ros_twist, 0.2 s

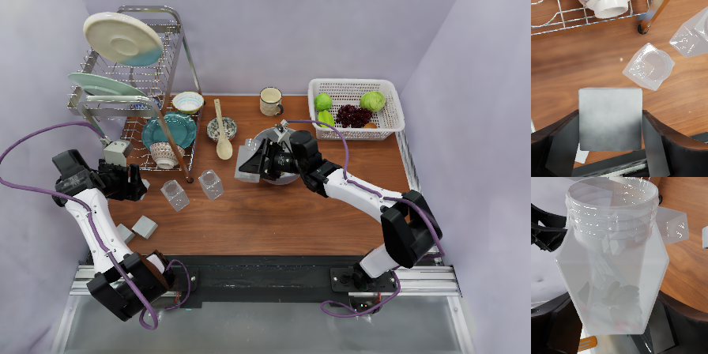R 280 50 214, 33 88 -34, 24 -43 -87, 57. L 229 384 197, 65 -20 -73, -22 -97 7, 57. Camera -160 5 965, 48 -1 -88, 0 -100 1

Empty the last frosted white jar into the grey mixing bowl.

right_twist: {linear: {x: 0.065, y: -0.073, z: 0.069}, angular: {x: 0.13, y: 0.71, z: -0.05}}
right_gripper: {position: 0.015}
left_twist: {linear: {x: 0.020, y: 0.065, z: -0.099}, angular: {x: 0.07, y: -0.02, z: 0.05}}
left_gripper: {position: 0.017}
